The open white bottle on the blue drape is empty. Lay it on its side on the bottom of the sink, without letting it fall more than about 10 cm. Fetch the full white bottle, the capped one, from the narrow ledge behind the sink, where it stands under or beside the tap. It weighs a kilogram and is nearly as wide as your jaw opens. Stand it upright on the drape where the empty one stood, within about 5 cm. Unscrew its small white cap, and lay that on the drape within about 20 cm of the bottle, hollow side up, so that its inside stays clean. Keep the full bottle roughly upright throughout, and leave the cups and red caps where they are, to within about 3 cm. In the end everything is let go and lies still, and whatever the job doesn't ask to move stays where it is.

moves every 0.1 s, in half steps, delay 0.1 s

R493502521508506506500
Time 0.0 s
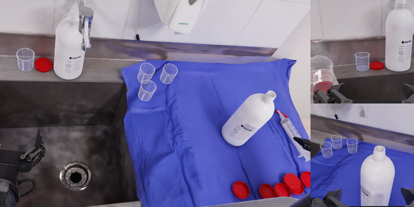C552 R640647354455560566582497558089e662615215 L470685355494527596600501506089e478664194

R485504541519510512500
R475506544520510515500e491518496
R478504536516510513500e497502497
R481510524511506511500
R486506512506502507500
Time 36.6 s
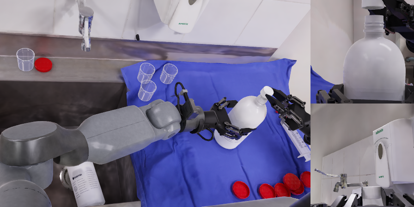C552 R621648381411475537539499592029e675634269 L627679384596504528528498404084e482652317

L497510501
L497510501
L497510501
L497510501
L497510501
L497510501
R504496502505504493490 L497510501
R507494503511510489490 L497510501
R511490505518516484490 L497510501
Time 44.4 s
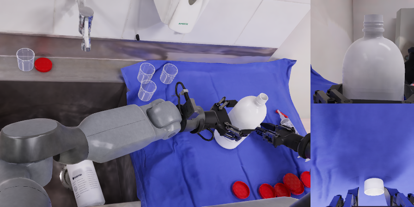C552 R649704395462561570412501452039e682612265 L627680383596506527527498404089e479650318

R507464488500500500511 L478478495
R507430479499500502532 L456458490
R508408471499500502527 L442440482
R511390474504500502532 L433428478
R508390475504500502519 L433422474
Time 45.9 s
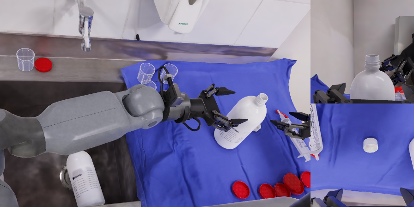C552 R653679389462561570412501452088e679613249 L610663379596506527527498404089e461645316

hold
hold
hold
hold
hold
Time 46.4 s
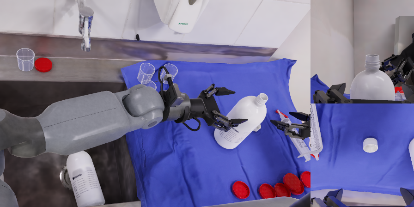C552 R653679389462561570412501452088e679613249 L610663379596506527527498404089e461645316

hold
hold
hold
hold
hold
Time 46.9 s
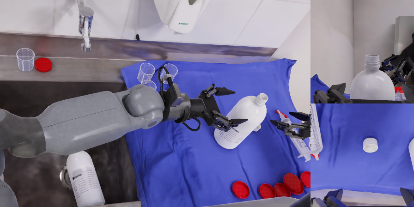C552 R653679389462561570412501452088e679613249 L610663379596506527527498404089e461645316

done
